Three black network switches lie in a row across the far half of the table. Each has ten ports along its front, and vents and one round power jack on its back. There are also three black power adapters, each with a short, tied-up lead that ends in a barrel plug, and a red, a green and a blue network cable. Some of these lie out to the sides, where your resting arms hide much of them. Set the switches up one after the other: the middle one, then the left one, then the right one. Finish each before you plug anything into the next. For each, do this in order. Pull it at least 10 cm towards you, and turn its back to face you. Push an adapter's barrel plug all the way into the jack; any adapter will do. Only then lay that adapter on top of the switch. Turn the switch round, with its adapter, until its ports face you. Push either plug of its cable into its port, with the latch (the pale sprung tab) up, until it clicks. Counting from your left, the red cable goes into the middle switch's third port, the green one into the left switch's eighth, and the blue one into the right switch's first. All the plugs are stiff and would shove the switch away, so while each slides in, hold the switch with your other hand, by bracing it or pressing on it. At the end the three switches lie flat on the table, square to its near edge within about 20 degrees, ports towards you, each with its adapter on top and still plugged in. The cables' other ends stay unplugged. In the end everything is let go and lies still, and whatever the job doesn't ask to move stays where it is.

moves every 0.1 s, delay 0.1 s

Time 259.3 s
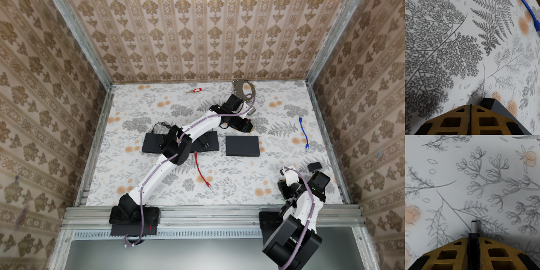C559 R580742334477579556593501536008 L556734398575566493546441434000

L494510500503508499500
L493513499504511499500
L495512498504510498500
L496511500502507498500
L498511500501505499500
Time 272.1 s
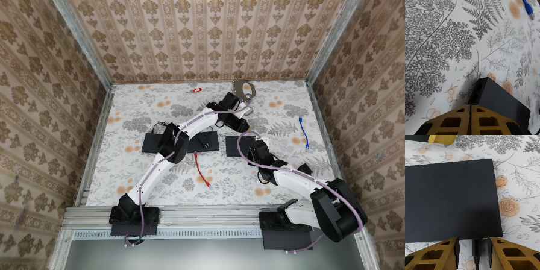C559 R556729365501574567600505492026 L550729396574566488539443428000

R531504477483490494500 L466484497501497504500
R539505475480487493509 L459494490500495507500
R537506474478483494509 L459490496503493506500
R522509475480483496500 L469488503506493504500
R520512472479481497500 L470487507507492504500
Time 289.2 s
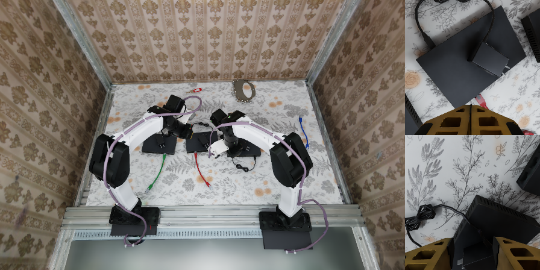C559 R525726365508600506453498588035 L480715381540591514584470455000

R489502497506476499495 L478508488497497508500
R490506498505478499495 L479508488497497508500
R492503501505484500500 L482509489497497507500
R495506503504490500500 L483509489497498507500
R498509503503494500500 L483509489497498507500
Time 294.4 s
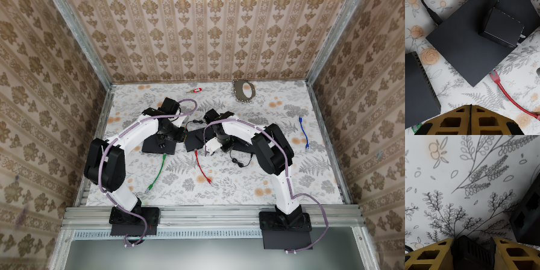C559 R520740380510599512447495585030 L472717377531594514588476460000

R511494526499522501500
R512494524498522502500
R512494523497522502500
R513495521497522503500
R513495519497522504500
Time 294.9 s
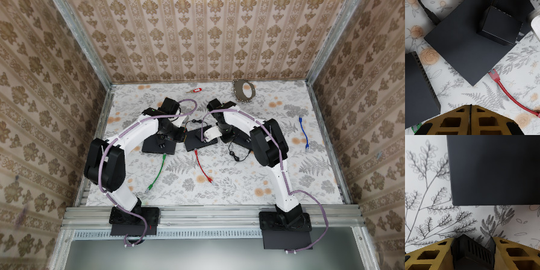C559 R523740392510599511468493595030 L472717377531594514588476460000

R515495518497522504500
R515495518497522504500
R516495518497522505500
R517496517497522505500
R518496516497522506500
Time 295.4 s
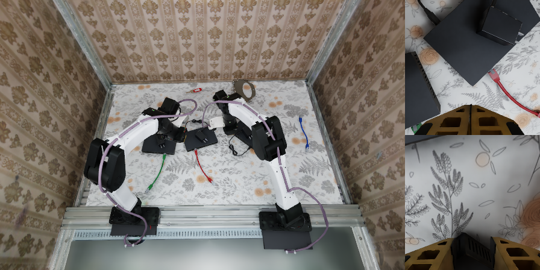C559 R529740402510599510492491599030 L472717377532594514588476460000

R519496516498522506500
R520496515498522507500
R520496515499522507500
R520497516500521507500
R520497518501521508500
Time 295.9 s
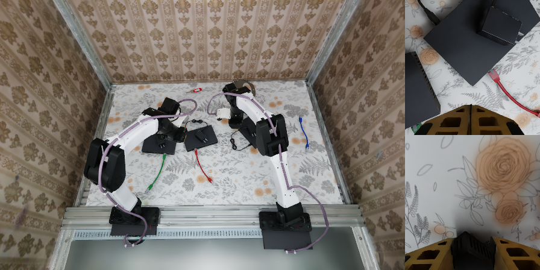C559 R537739411507599509516490598030 L472717377532594514588476460000

R520497519502521508500
R520497521504521508500
R521497520504521508500
R521497520505522508500
R522496520505522508500
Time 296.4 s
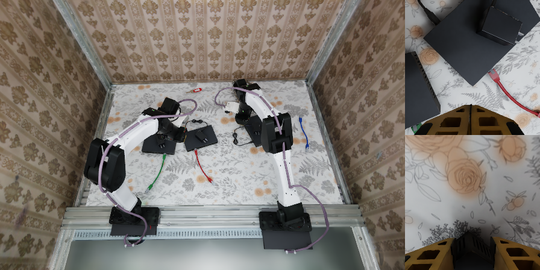C559 R547740416505599510539489592030 L472717377532594514588476460000

R523496521505522508500
R524497519505521507500
R524498517505521507500
R525497515505521506500
R526497514504522506500
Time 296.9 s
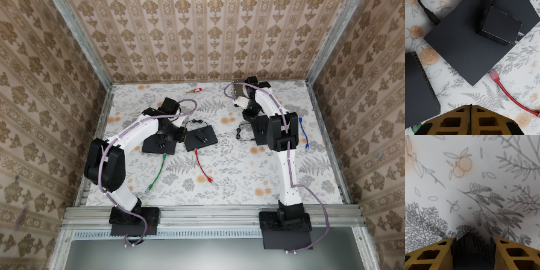C559 R557740420504599512559488579030 L472717377532594514588476460000

R528498511503522505500
R529498508502522504500
R530498504500522503500
R531499500499522503500
R531498500499522503500
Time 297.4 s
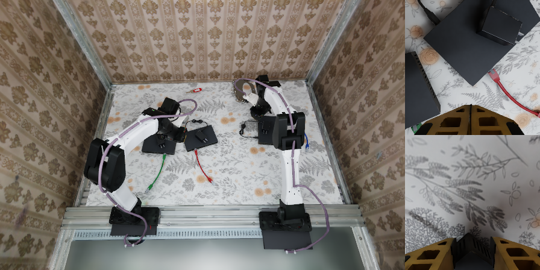C559 R568740422504599513577489563030 L472717377532594514588476460000

R532498497498522502500
R532498495498523502500
R531498493497522502500
R530494490497522502500
R530489487497522502500
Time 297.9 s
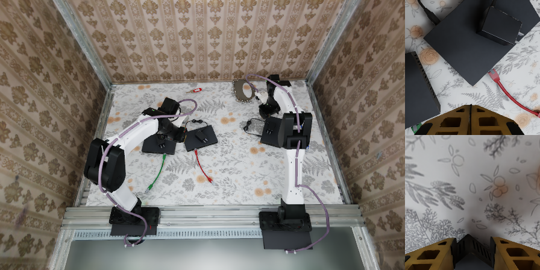C559 R580740422505599511590491543030 L472717377532594514588476460000

R529488484497523503500
R528487481497523503500
R525487481497521504500
R521484482498519504500
R515479488501515503500
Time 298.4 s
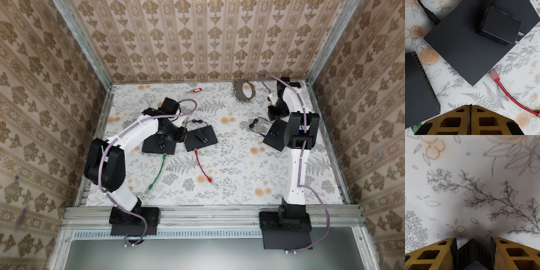C559 R591742417505600505598494521030 L472717377532594514588476460000

R510478492502512503500
R505473497503508502500
R502470501505506502500
R502467503505504501500
R502465503505504501500
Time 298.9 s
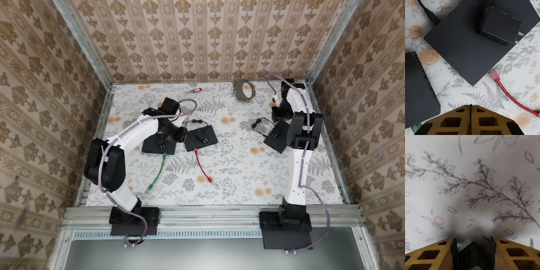C559 R594743415505600503599495513030 L472717377532594514588476460000

R503458501502503500500
R504452498500502500500
R504457498
R503475492
R502490488496502500500
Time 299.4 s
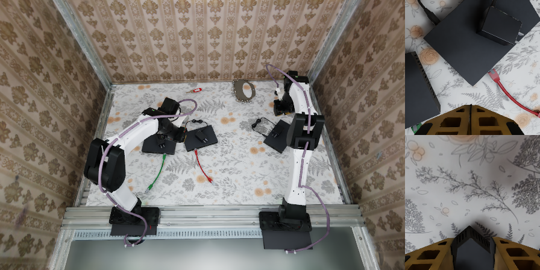C559 R595732417505600506599494512030 L472717377532594514588476460000

R502492491497502500500
R503492494
R503492495
R503492497
R503492499
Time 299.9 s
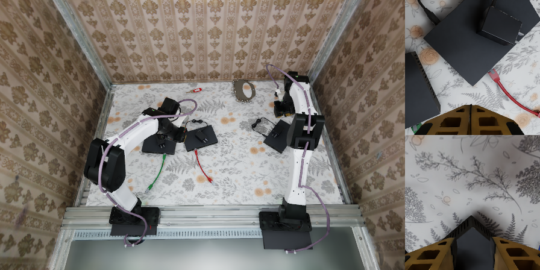C559 R595732414505600502599495512030 L472717377532594514588476460000

R502492501
R501493502
R500494502
R500495502
R500495502
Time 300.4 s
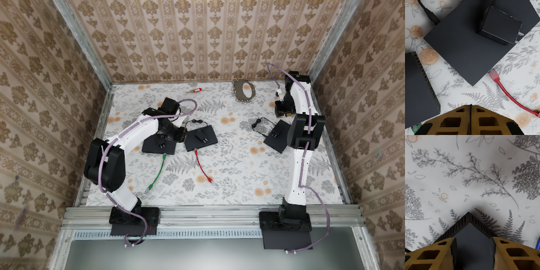C559 R595731414505600502599495511030 L472717377532594514588476460000

R500496502
R500496502
R500497501
R499497501
R499497501
R500497501
R500497501
R500497501
R500497501
R500498500
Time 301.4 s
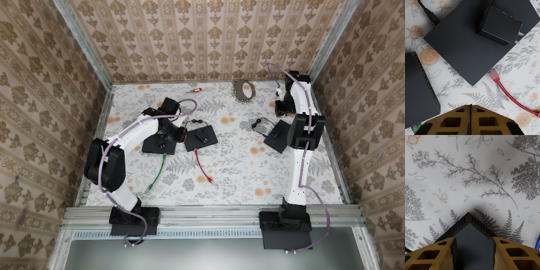C559 R595731414505600502599495511030 L472717377532594514588476460000

R500499500
hold
R499502500
R499503500
R500503499
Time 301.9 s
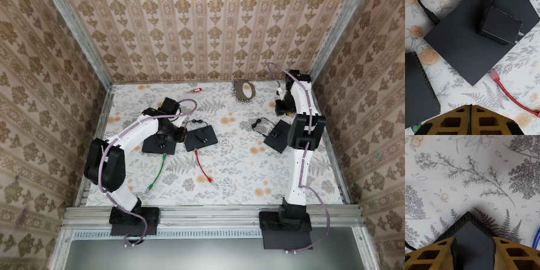C559 R595730415505600503599495510030 L472717377532594514588476460000

R503503497500492500500
R507502494500484500500
R511502492500477501500
R514500495502474501500
R514500497503472501500
R511501497503470502500
